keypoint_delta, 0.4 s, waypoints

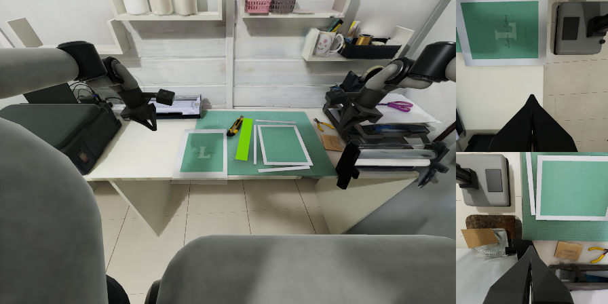R 363 340 437, -21 98 1, 1 0 100, 0. L -237 341 438, 20 98 0, 0 1 -100, 0. Base. Camera 547, 0 72 70, 100 0 0

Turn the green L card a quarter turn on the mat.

R500500500 L500500500 B520499500
